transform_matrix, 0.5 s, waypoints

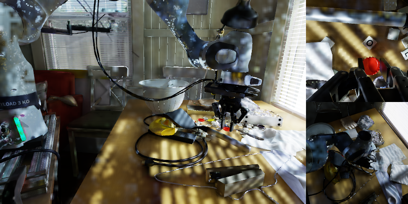R 691 -192 34, 0 1 -100, -35 94 1, 32. Camera 151 -671 315, 40 88 -27, 91 -42 1
matrix: -0.936 -0.351 0.000 0.691 -0.351 0.936 0.009 -0.192 -0.003 0.008 -1.000 0.034; gripper: 0.032

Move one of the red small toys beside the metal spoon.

matrix: -0.941 -0.338 -0.005 0.702 -0.338 0.941 0.001 -0.192 0.005 0.003 -1.000 0.019; gripper: 0.000
